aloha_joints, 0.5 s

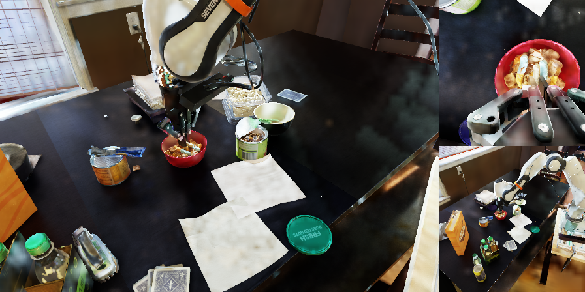R joints -7 39 14 -102 -15 139 17, 653 68 59, 0 0 -100, 1 100 0, 8. Camera 219 491 493, 48 -63 -61, -82 -58 -4
[-0.128, 0.674, 0.249, -1.786, -0.257, 2.425, 0.289, 0.10]

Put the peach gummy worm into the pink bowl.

[-0.128, 0.674, 0.249, -1.786, -0.255, 2.425, 0.288, 0.28]
